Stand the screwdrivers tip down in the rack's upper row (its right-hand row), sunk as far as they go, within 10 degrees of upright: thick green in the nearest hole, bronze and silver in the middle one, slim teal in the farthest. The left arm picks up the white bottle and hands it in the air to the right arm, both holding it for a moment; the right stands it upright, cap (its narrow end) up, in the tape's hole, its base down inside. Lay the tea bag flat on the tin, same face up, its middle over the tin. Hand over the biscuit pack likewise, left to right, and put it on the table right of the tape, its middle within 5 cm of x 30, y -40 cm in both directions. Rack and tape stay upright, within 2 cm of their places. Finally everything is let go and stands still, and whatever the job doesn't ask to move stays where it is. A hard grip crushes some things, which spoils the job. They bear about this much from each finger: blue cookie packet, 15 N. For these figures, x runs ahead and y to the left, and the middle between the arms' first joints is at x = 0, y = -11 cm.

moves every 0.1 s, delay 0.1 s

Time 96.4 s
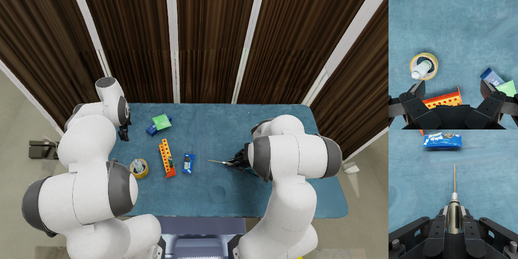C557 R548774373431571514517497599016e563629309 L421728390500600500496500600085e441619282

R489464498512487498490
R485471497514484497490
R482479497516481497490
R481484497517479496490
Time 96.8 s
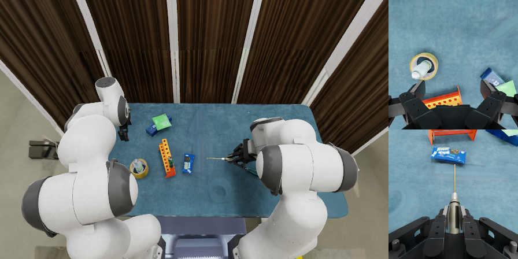C557 R544764374431571512501484599016e565625300 L421728390500600500496500600085e441619282

R481486498518478497490
R480486499518478497490
R480486500518478497490
R481486501518478497490
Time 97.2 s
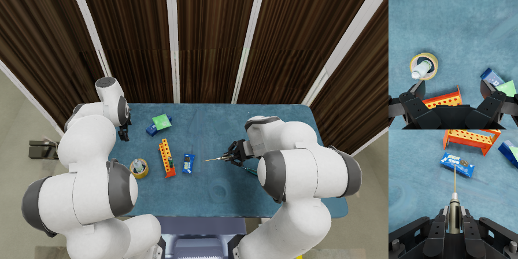C557 R538761373431571509479468592016e565623296 L421728390500600500496500600085e441619282

R480485501518478497490
R480485502519478497490
R480485504519478498490
R480485504519478498490
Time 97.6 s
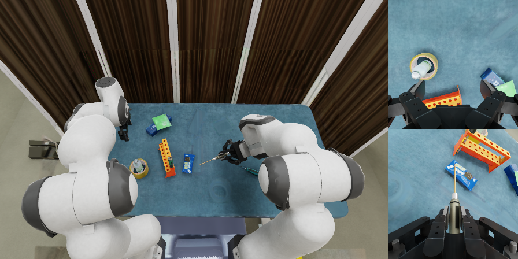C557 R532756373431572506459453578016e564622293 L421728390500600500496500600085e441619282

R481485505518478498490
R481485506518478498490
R481485506518478499490
R480485507518478499490
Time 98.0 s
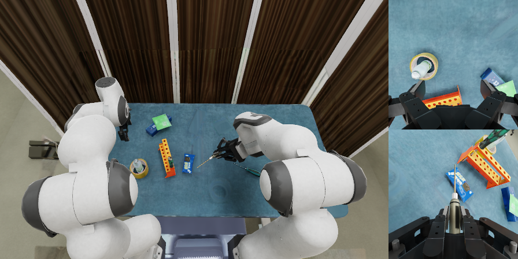C557 R526752374431572503442442557016e564622290 L421728390500600500496500600085e441619282

R480486506518478499490
R479485506518477500490
R479485506518477500490
R479485506518477500490
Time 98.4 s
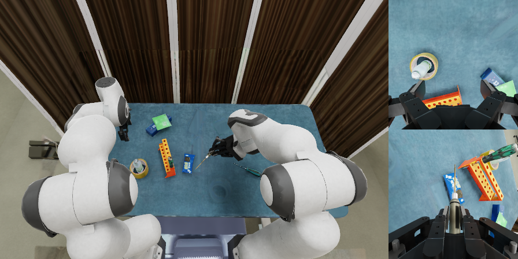C557 R520748375431573500430434528016e564621289 L421728390500600500496500600085e441619282

R479485506518477501490
R479485505518477501490
R479485505517477502490
R478485504517477502490
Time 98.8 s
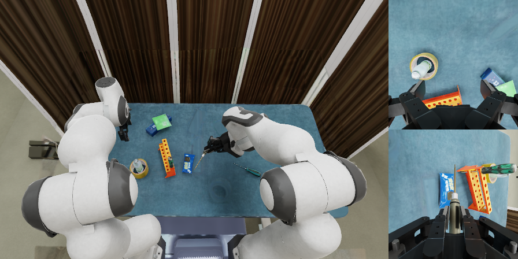C557 R515745376432573499427432503016e563621288 L421728390500600500496500600085e441619282

R478484504517476502490
R477484503517476503490
R477483503516476503490
R477483503516476503490
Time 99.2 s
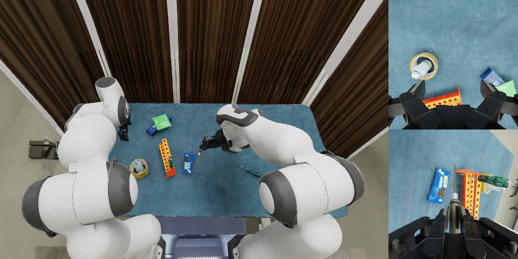C557 R509741377432573497430434474016e562621287 L421728390500600500496500600085e441619282

R478483503516476504490
R477484503516476504490
R478484503516476504490
R478484503516476504490
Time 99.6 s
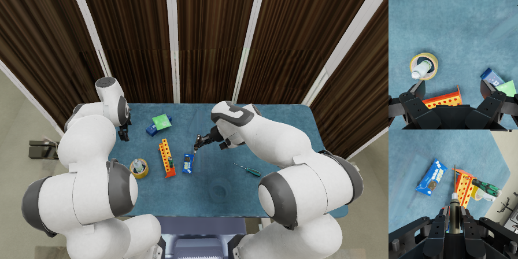C557 R503736378432573494440440448016e562621287 L421728390500600500496500600085e441619282

R477485503516476504490
R477485503515476504490
R477485503515476504490
R477486504515475504490
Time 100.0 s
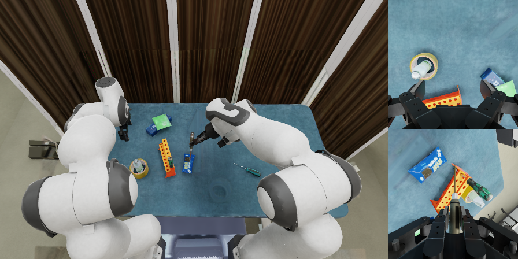C557 R496732378432573491455449426016e561621287 L421728390500600500496500600085e441619282

R478487505515475505490
R478488505515475505490
R478489506515476505490
R477491506515476505490
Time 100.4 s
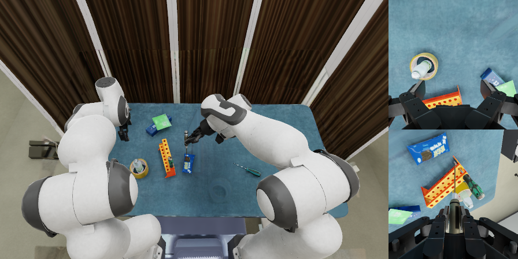C557 R491727378432572488476463410016e560621287 L421728390500600500496500600085e441619282

R476491506515476505490
R476491506515475505490
R476491507515475505490
R476491507515475505490
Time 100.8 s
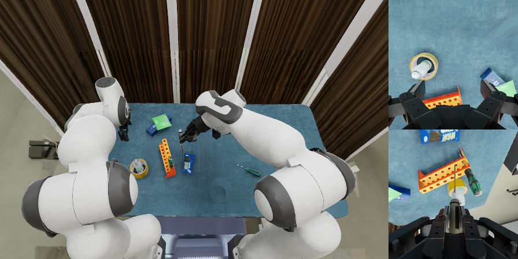C557 R485722379432572485498479402016e559621288 L421728390500600500496500600085e441619282

R475492506514476505490
R474494505513477505490
R479498504509483504490
R480501503506487503490
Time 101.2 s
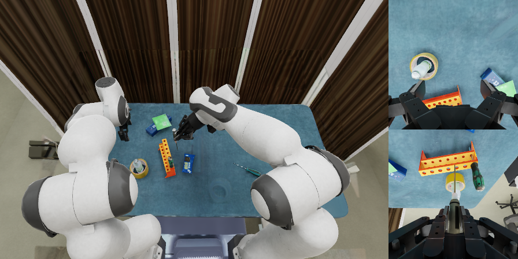C557 R478719380432571483519495402016e557622289 L421728390500600500496500600085e441619282

R482503502503490502490
R483504501502492502490
R484504501501493502490
R486504502501495502490
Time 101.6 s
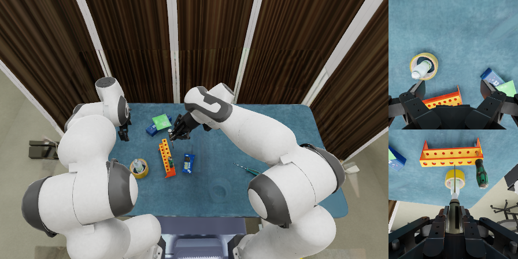C557 R474719379433572481526499403016e556622290 L421728390500600500496500600085e441619282

R486504502500496501490
R486505503500497501490
R486506503
R487506504
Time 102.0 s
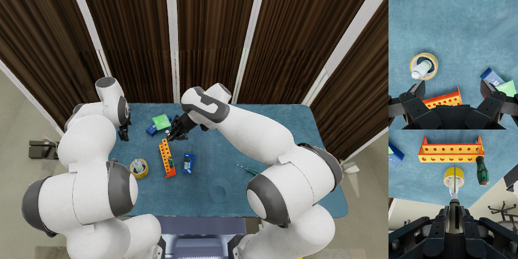C557 R472719378433572480529500404016e555622290 L421728390500600500496500600085e441619282

R490506505
R492506506
R493505507
R494505507
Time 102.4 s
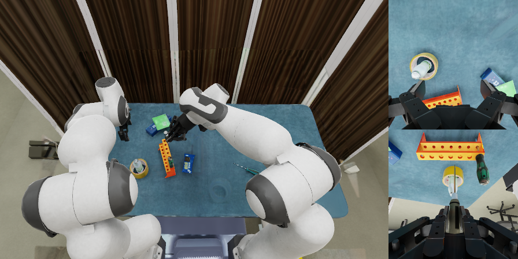C557 R470719377433572480529500404016e554623291 L421728390500600500496500600085e441619282

R494505507
R494505506
R495504505
R496501503
R498499502
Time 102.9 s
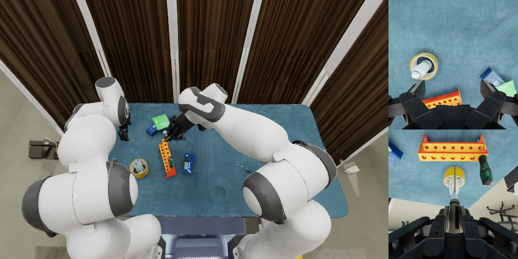C557 R469721379433572479530500405016e553623293 L421728390500600500496500600085e441619282

R499498500
R500497499
R501498498
R501498498
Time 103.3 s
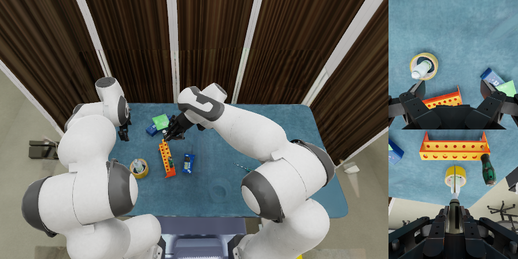C557 R469720380433571480529500404016e552624293 L421728390500600500496500600085e441619282

R502499498
R502499498
R502499498
R502499498
R502499498
R502499498
R502499498
R502499498
R502499498
R502499498
R501499498
R501500497
R501500497
R501500497
hold
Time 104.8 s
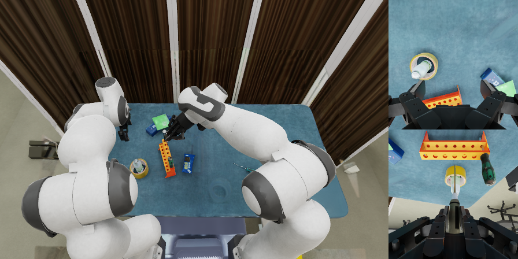C557 R469720379433571479529500404016e553623293 L421728390500600500496500600085e441619282

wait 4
R498503501
R496505500
R495507500
R495510501
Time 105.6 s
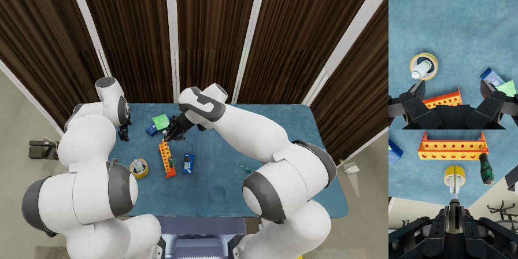C557 R469720378433571479530500405016e553623293 L421728390500600500496500600085e441619282

R495512502
R496512503
R496514505
R496515506
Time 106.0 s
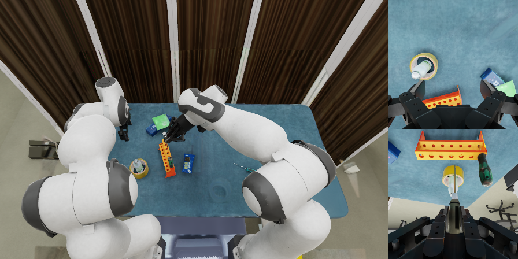C557 R469722377433570478530499405016e553623293 L421728390500600500496500600085e441619282

R495514506
R496515507
R496516507
R496515508
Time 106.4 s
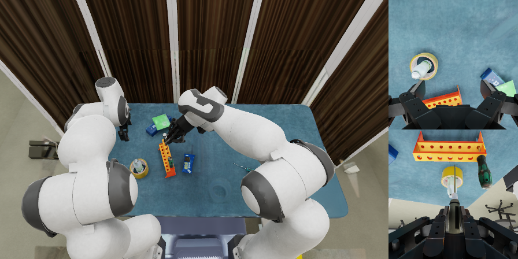C557 R469724377432570477531499405016e552624294 L421728390500600500496500600085e441619282

R496516508
R496517509
R496515509
R496513509
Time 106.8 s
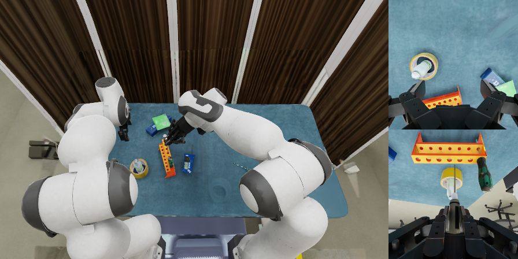C557 R469726377432570477531499405016e551624295 L421728390500600500496500600085e441619282

R496511508
R496509508
R496507507
R497505505
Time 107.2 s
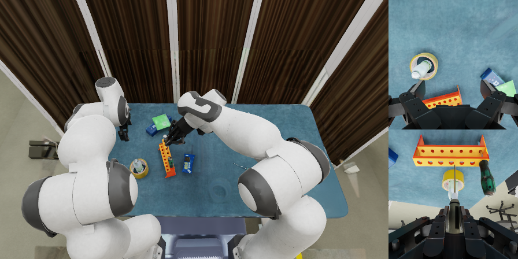C557 R468728378433571479530500405016e551625295 L421728390500600500496500600085e441619282

R497502504
R497499503
R498498503
R498501502
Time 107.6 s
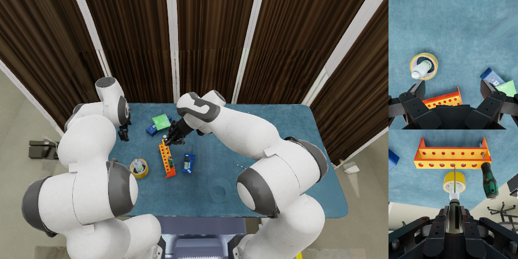C557 R468729379433571479529500404016e550625296 L421728390500600500496500600085e441619282

R498505501
R499507501
R500509500
R500510500
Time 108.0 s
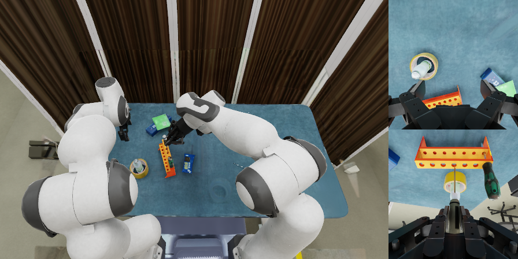C557 R468730379433571479529500404016e550625297 L421728390500600500496500600085e441619282

R500508500
R500508500
R500509500
R500508500
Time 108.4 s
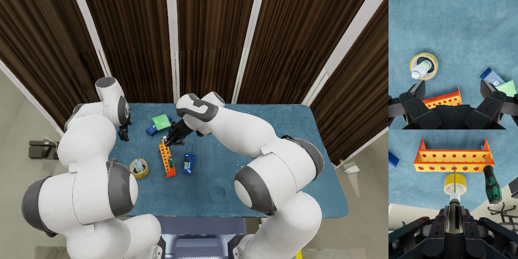C557 R468733379433571479529500404016e549626298 L421728390500600500496500600085e441619282

R500509500
R500509499
R500508499
R500509499
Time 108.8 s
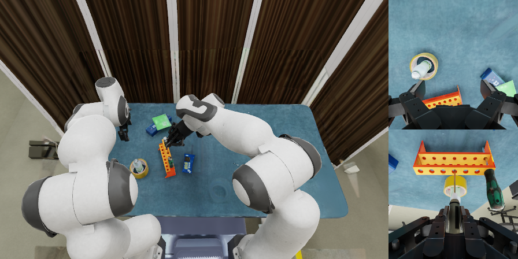C557 R468735379433571479529500404016e548627299 L421728390500600500496500600085e441619282

R500509499
R500508499
R500509499
R500509499
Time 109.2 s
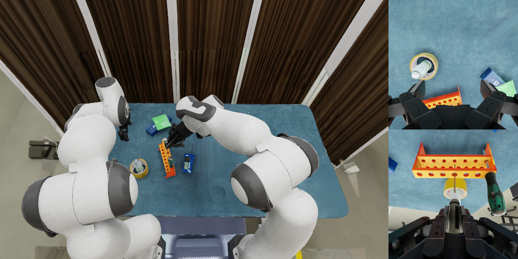C557 R468738379433571479529500404016e547627300 L421728390500600500496500600085e441619282

R500508499
R501506499
R501503499
hold
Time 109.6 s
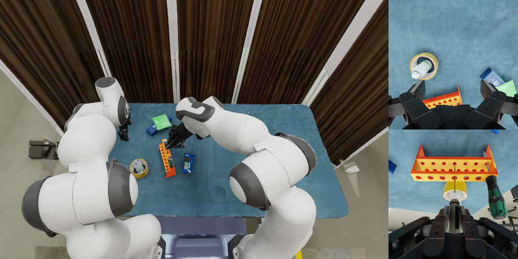C557 R468740379433571479529500404016e547628301 L421728390500600500496500600085e441619282

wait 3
R500503499
R500506499
R501507499
R501509499
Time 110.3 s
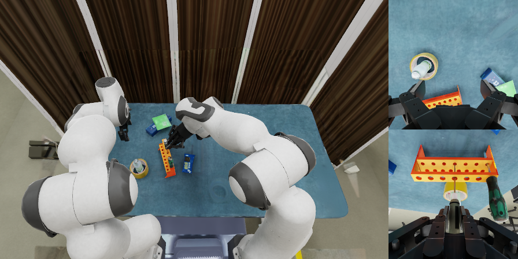C557 R468741379433571479529500404016e546628302 L421728390500600500496500600085e441619282

R501510499
R501509499
R500509499
R500510499
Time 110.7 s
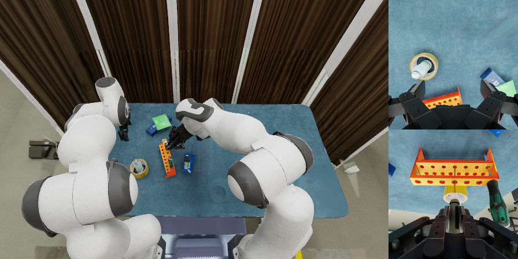C557 R468743379433571479529500404016e545629302 L421728390500600500496500600085e441619282

R500508499
R500509499
R500509499
R501508499
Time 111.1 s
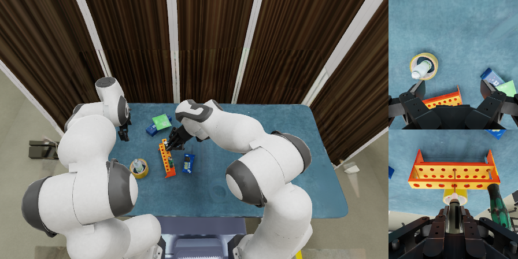C557 R468745379433571479529500404016e545629303 L421728390500600500496500600085e441619282

R501508499
R501509499
R500508499
R500506499
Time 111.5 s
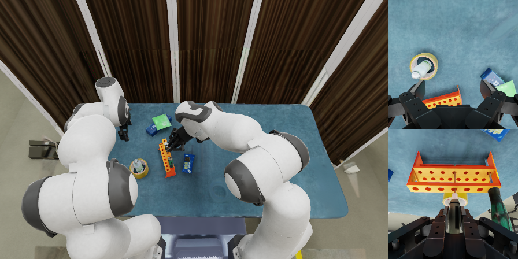C557 R468747379433571479529500404016e544630304 L421728390500600500496500600085e441619282

R500504500
R500501500
hold
R500503500
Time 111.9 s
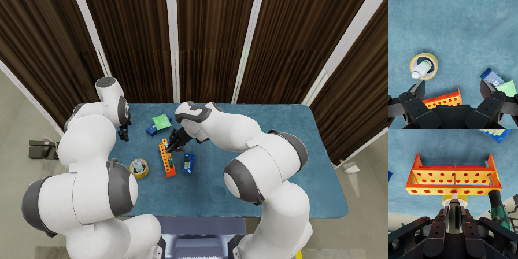C557 R468748379433571479529500404016e544630305 L421728390500600500496500600085e441619282

R500506500
R501507500
R501509500
R501510500
R501509500
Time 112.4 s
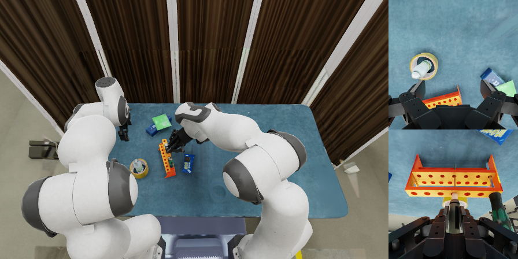C557 R468750379433571479529500404016e543631305 L421728390500600500496500600085e441619282

R500510500
R500511500
R500509500
R500509501
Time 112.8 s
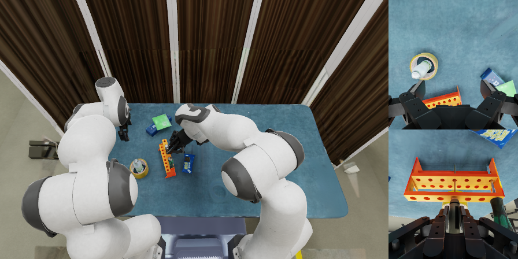C557 R468752378433571479529500404016e543632306 L421728390500600500496500600085e441619282

R500510501
R500511501
R501514501
R501517500
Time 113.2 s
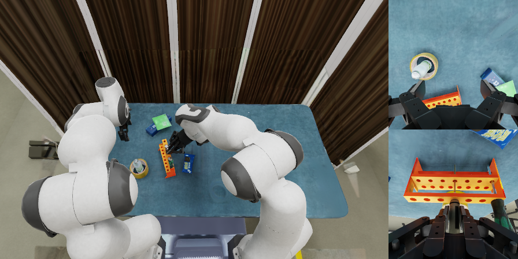C557 R468752379432571480529501404016e542632307 L421728390500600500496500600085e441619282

R500500500500500500490
hold
hold
hold
R500500500500500500532
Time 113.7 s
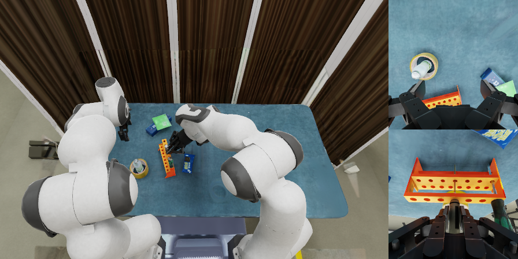C557 R467752379432570480529501404016e542632307 L421728390500600500496500600085e441619282

R500500500500500500532
R500500500500500500531
R501500500500500500522
R502500500500500500513
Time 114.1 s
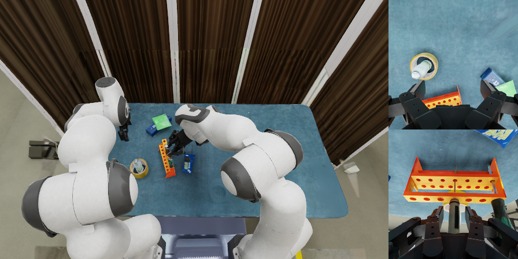C557 R467752379432570480529501404044e542632307 L421728390500600500496500600085e441619282

hold
hold
hold
hold
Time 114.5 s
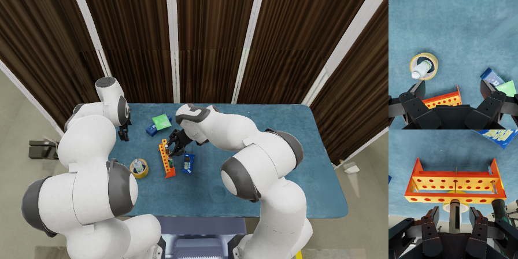C557 R467752379432570480529501404048e543632307 L421728390500600500496500600085e441619282

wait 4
R505496500
R509492502
R519481504499501499500
R528471506498502499500
R535465504494507498500
R538464500489511498500
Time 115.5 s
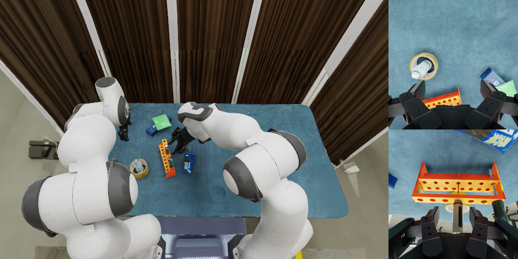C557 R472749383432571482527502404048e545630306 L421728390500600500496500600085e441619282

R538473493485516497500
R536483487482519496500
R534492482481521495500
R533497479480522495500
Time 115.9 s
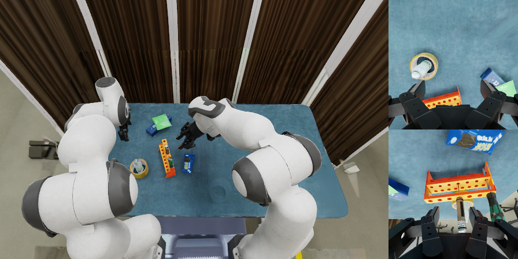C557 R483744384431571486510489401048e550627302 L421728390500600500496500600085e441619282

R534498480480523495500
R534498481481524495500
R535498483481525495500
R534498484482525495500
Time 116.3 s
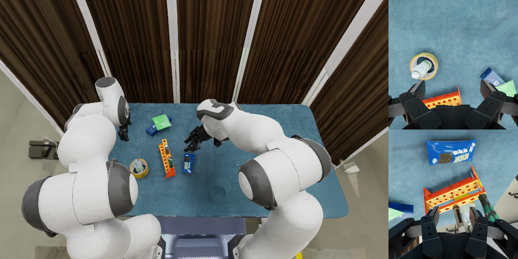C557 R492745380431572488488472405048e553625298 L421728390500600500496500600085e441619282

R534498485482525496500
R533498485482525497500
R533498485482526497500
R533499485482526497500
